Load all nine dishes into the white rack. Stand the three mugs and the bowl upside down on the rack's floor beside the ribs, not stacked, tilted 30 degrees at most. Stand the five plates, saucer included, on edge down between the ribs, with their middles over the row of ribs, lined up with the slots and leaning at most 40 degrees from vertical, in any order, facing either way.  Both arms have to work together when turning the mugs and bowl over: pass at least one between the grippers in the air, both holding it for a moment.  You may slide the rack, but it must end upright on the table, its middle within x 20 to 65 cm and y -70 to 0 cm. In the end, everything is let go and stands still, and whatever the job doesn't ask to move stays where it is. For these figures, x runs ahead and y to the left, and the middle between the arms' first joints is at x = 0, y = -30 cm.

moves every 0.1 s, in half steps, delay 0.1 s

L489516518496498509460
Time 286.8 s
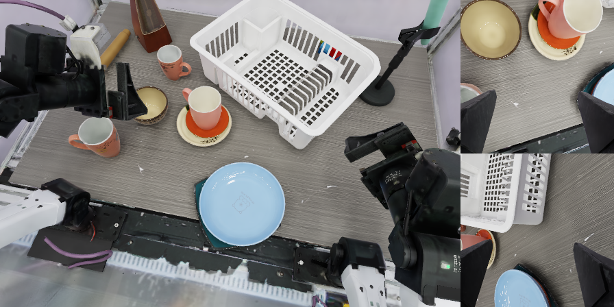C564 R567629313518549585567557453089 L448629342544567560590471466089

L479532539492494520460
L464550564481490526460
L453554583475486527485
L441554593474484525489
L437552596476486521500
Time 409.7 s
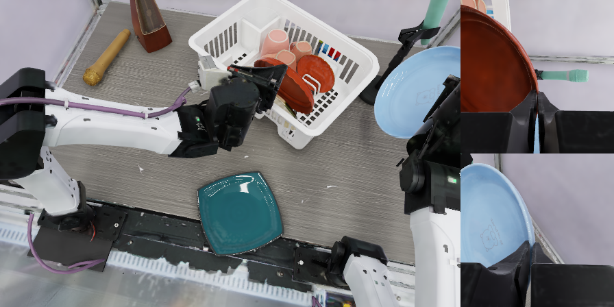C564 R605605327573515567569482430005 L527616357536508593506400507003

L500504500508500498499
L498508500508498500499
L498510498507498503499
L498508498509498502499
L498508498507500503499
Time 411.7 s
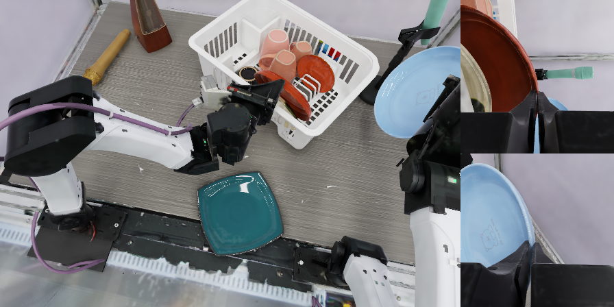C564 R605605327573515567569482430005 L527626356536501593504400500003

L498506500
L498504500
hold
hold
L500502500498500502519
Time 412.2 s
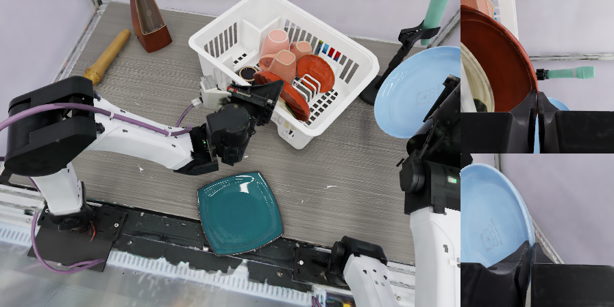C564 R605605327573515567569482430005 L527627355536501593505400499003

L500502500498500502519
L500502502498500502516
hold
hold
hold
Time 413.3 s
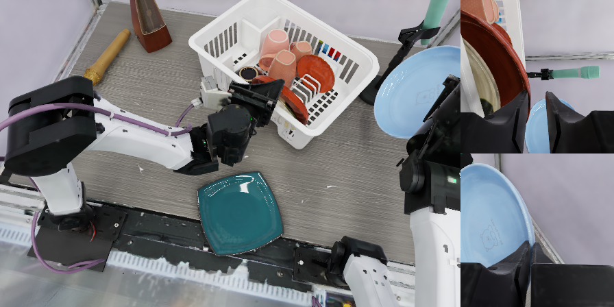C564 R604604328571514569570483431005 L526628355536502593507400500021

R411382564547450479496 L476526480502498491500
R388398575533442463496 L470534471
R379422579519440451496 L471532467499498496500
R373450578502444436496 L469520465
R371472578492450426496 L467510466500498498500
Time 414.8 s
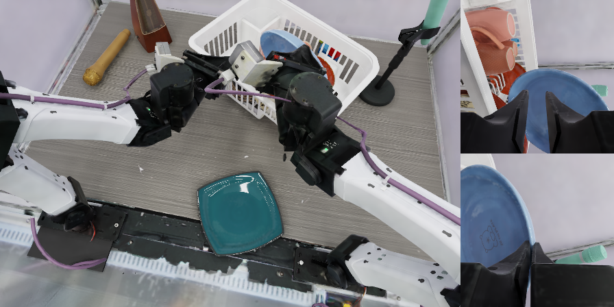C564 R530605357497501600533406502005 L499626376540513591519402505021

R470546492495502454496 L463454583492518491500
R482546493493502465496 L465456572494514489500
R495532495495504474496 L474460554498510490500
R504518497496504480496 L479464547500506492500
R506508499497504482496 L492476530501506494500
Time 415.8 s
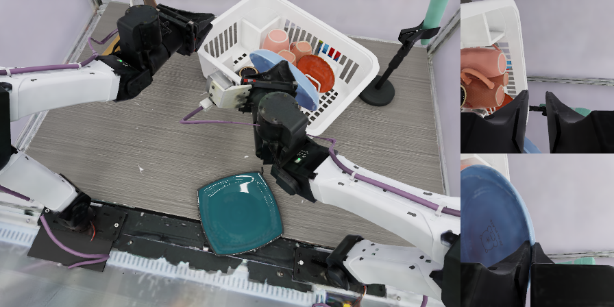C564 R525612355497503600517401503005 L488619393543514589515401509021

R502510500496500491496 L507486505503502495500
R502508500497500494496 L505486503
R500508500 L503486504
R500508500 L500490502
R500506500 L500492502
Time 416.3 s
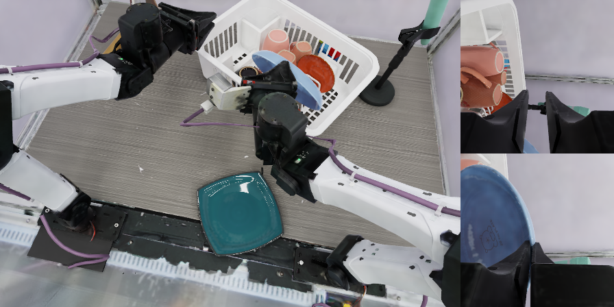C564 R526612355498504600513401504005 L490617394544513589514401508021

R500504500 L500496500
L500498500
hold
hold
hold
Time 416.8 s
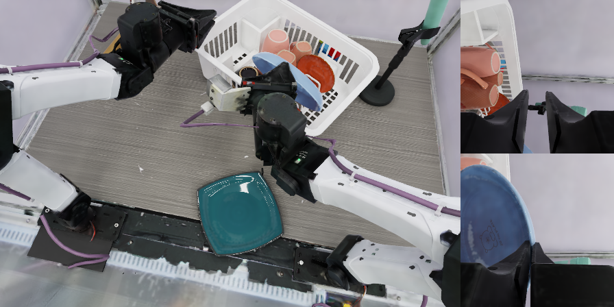C564 R526613355498505600512401505005 L490616394544512589513401507021

hold
R500496500507498507496
R498492500513498512496
R500502498514498511496
R498506500514500511496
R498516500512500510496
R498524502509500506496
R496528499505500503496
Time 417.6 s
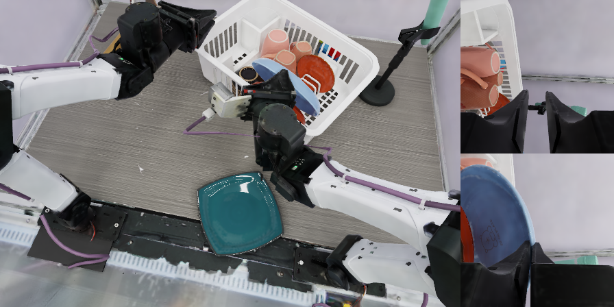C564 R526620355497503600514401503005 L490617394544512589513401507021

R493528497502500502496
R493512497
R491498498507498503496
R493490497507498505496
R493488497507498505496
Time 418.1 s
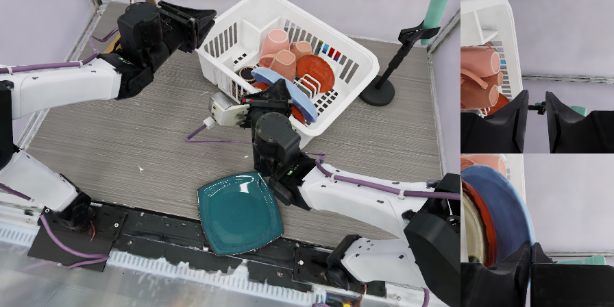C564 R526625354497504600513401504005 L490617394544512589513401507021

R494488499505498503496
R494488499505498503496
R494490499505498503496
R494492499
R496494499
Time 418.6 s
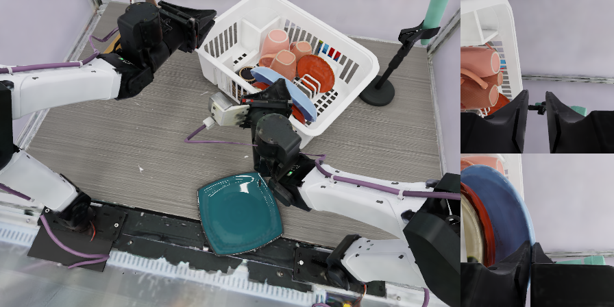C564 R526623354497502600514401502005 L490617394544512589513401507021

hold
hold
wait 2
R500502500500500500519
R500500500500500500519
R500502500500500500517
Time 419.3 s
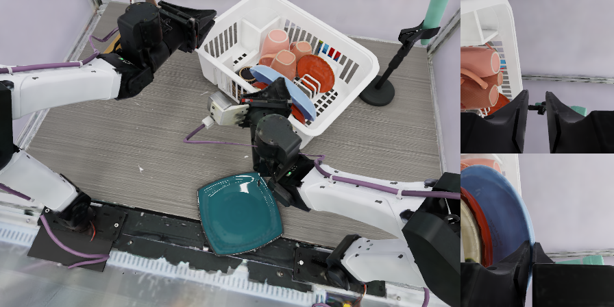C564 R525623354497501600514401501022 L490617394544512589513401507021

R500506500
R498506500
R498504500
R498504500
R498504500
hold
R502508500501500504500 L510524469501520514500
R504514499503502506500 L523544440503540528500
R498522490503504506500 L528568403507558544500
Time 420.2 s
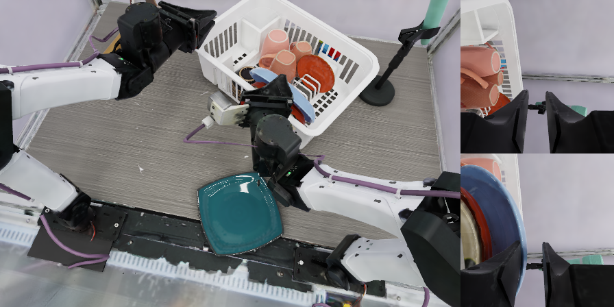C564 R526624354497501600514401501024 L491620392548514587516402507021

R490526482503506506500 L525572379510570553500
R482524473501504504500 L520564364515576554500
R480522469501504504500 L521562357516580552500
R481514467501506504500 L520576355513580546500
R481512467500506502500 L520592355507580544500
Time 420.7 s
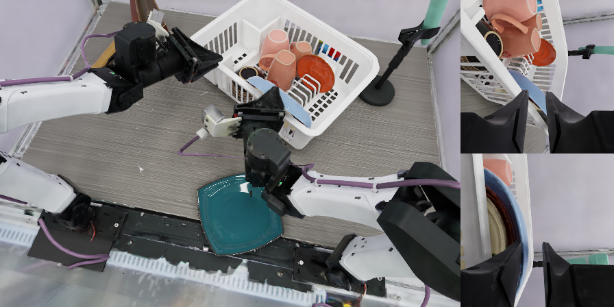C564 R521629350498501600514401501024 L494634372572530563543410493021

R479514463496506499500 L519602349502580540500
R480520461491508494500 L517600348499582535500
R495514464486510501500 L508600345498584531500
R504496469484510513500 L502604343493588528500
R549466492484514534500 L493604342491594524500
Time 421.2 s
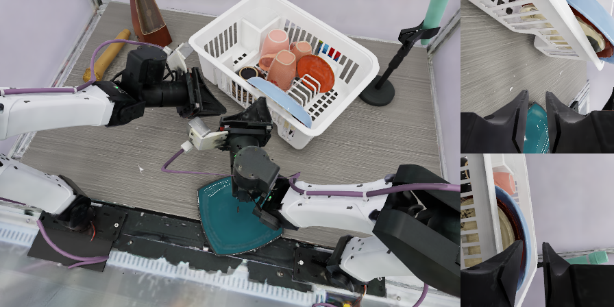C564 R514627342495500600520402501024 L497651347584547526554420474021

R591442515488516551500 L487602341488602521500
R640448529486524556500 L485580362487600509500
R665472539484530552500 L487558382489598498500
R668518536476534542500 L499522423493584483500
R666550535468538535500 L513498451497574472500
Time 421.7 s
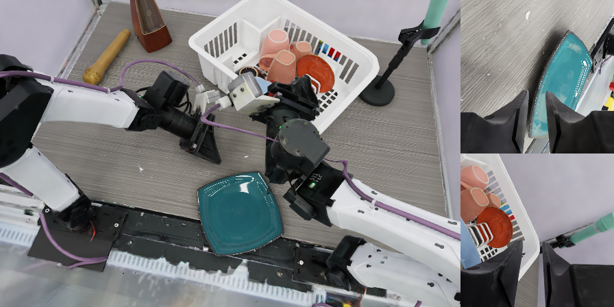C564 R541609346513495599558419488024 L495670327579557477544422457021

R666566526462544536500 L517488474498558468500
R671566517461548542500 L520486488498548468500
R669540501469552551500 L517490493497534474500
R671522489477554558500 L516490497496524478500
R655514480484552554500 L509488494497516484500
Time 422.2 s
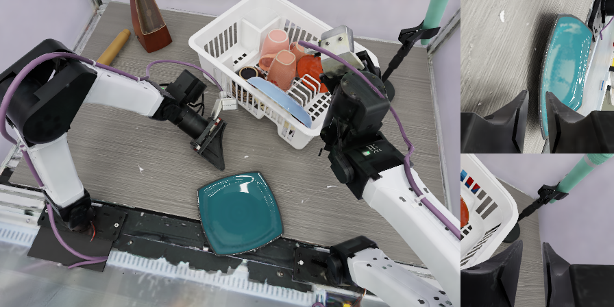C564 R576609351546509588571436470024 L499672325577548458523417449021

R642518476486548552500 L505484493495512487500
R615534475484540542500 L503480493498510488500
R599540476483536538500 L503478495496508491500
R577538477483528528500 L503480495496506491500
R563530477486524521500 L503480495496506493500
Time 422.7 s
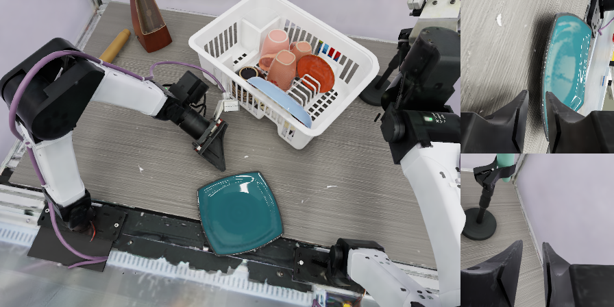C564 R601604349565518574572455447024 L499672325577546456520417448021

R539532480485516515500 L503484495496506493500
R521534482484510511500 L502488498497504494500
R509536484483506509500 L500492498
R507536484481504508500
R507536484481504508500
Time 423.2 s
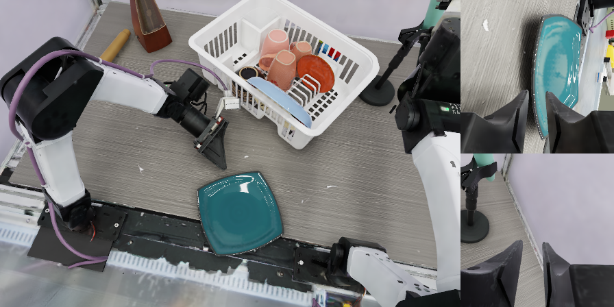C564 R605603348568520571571458444024 L499670325578542453515415449021

R507536484481504508500
R507532484483504507500
R504530487485504505500
R500524490488502502500
R498516492492502502500
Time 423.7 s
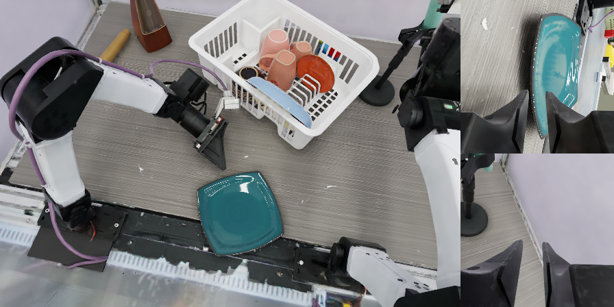C564 R606606347568525569571457445024 L499670325578542453515415449021

R499508494
R499504496
hold
hold
hold
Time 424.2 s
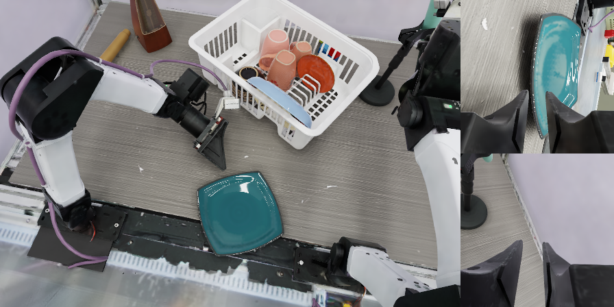C564 R605608346568528568572456446024 L499670325578542453515415449021

L506504499502498500500
L510508500506496497500
L513510493506496497500
L510514488504494499500
L511516482
L514516479
L514516479
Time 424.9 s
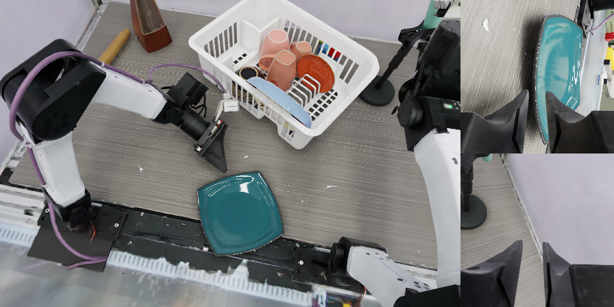C564 R606608346568528567571456446024 L500672323579541454515415449021

L514516479
L512518479
L512518477
L508518478503498504500
L504520479501498504500
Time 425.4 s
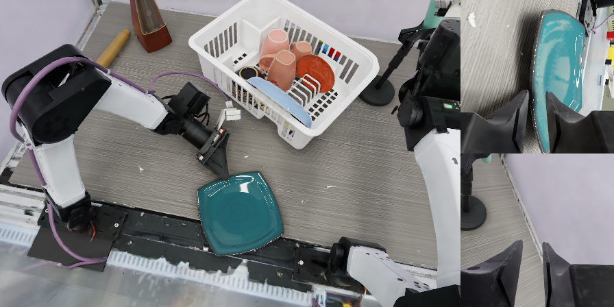C564 R606608346569527568571456445024 L501674318579541454514415449021

L503516485
L502514489
L503512495
L503512495
L503512495
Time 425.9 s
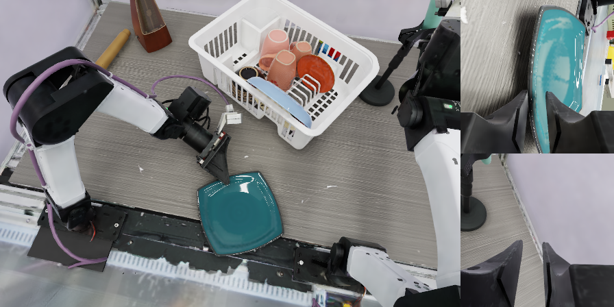C564 R606607346569527568571457445024 L502675317579540454514415449021

L501512496
R500504500 L501512496
R500504500 L500508498
R500504500 L500506500
L498506500
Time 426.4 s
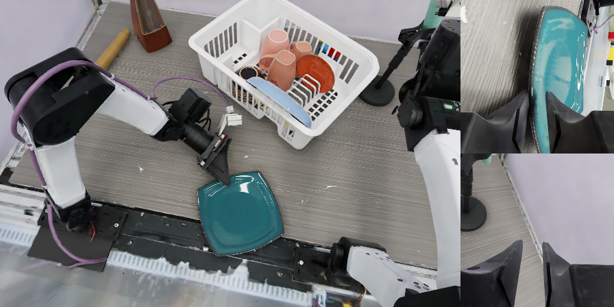C564 R606607346569527568571457445024 L502675317579541455515415449021

L498506500
L498506500
L498506500
L498506500
L498506500
L498506500
L498504498
L498504498500500502505
L498504498500500502480
L498504498500500502480
L498502498500502502486
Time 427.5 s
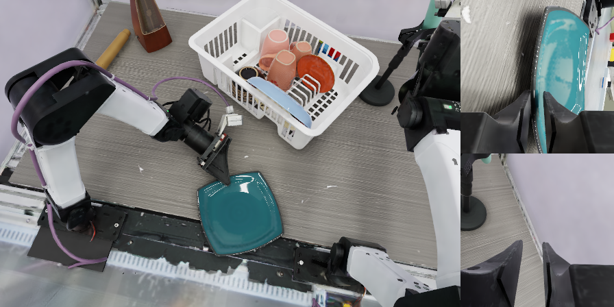C564 R606608346569527568571457445024 L502676317579542455517415449011

L500496498500504498494
L500498500502502500494
L500498500502502500494
hold
hold
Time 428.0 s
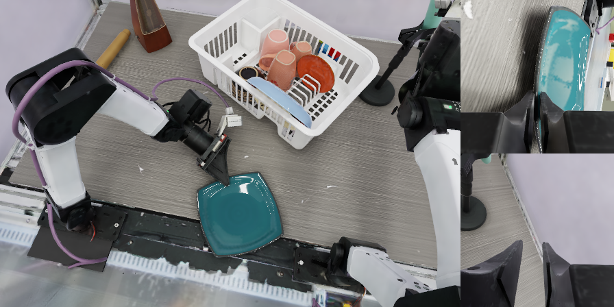C564 R606608346569527568571457445024 L502676316578543455518415451007

L502496502
L503496504
L495476497498502502494
L488456490494500509494
L486430489494500509494
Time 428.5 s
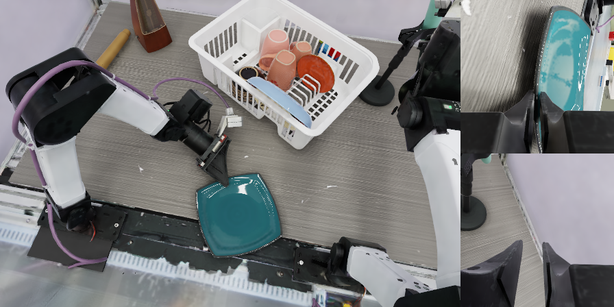C564 R606608346569527568571457445024 L501676316577544454519415451006

L490406492495500505495
L504374501505504493496
L516350511513506483500
L535312522524512465500
L550280527533518449500
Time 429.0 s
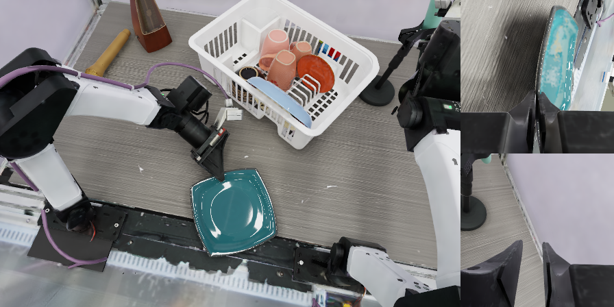C564 R606608346569527568571457445024 L500663318574553458521422441004

L560262533545524436497
L560258533554526432497
L556258534563526428497
L551258531571528427497
L545252534581526425497
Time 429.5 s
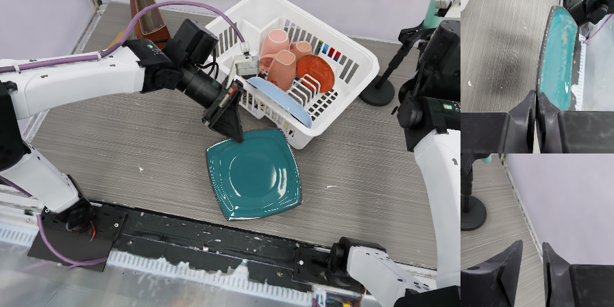C564 R606608346569527568571457445024 L511631329583544467492451413004

L542246539589524425497
L534246550602518427497
L528248562610514429497
L521278586619504442497
L516308611623496451497
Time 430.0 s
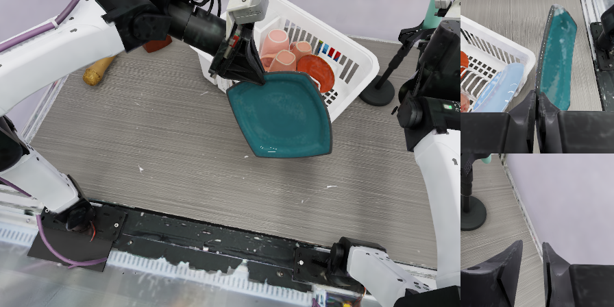C564 R606608346569527568571457445024 L518596341593532481475514404004

L519386637620490476497
L522450655616486498497
L539516627597494516497
L555554614591500525497
L567564591582504523495
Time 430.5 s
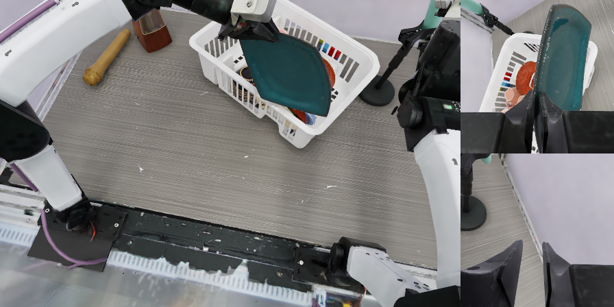C564 R606608346569527568571457445024 L523595353591541490467553422008

L572560574573508516493
L563582563554502518490
L558602558541500521488
L546598558528494517486
L534572561522490508486
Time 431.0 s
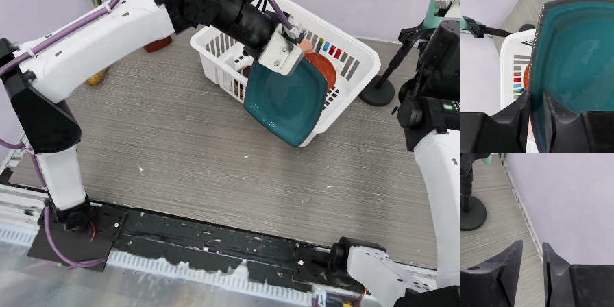C564 R606608346569527568571457445024 L533614353579560490445563445013

L527500552520492488488
L532448549521492473492
L535420544522494465492
L537416544521494463492
L537416542521494463492
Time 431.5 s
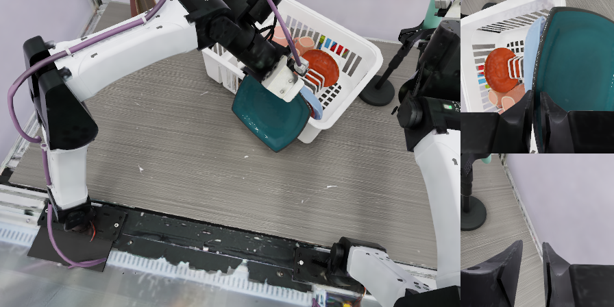C564 R606608346569527568571456445024 L532624354572569491439556444009

L539416541519496464492
L539416541519496464492
L539416541519496464492
L537418542521494463492
L538418539522496465492
